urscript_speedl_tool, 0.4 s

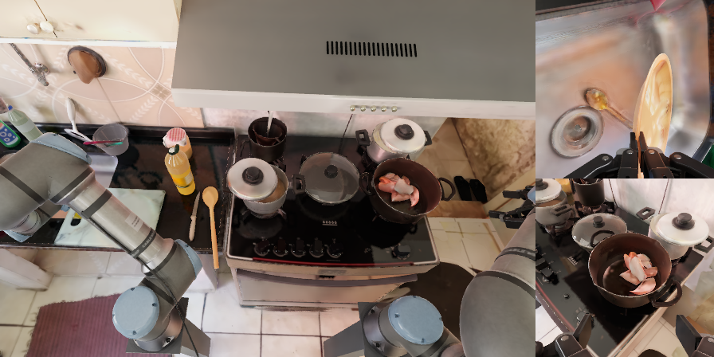R 648 728 406, -49 70 51, 72 0 69, 88. L -907 1055 643, -57 77 27, -72 -63 27, 4. Camera 1062, 2 83 55, 100 -2 0

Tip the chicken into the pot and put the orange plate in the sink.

speedl(in_tool([0.000, 0.000, 0.000, 0.00, 0.00, 0.00]), a=5) # right
rq_move(0) # right
speedl(in_tool([0.003, -0.033, 0.037, 0.00, 0.00, 0.00]), a=5) # left
rq_move(255) # left
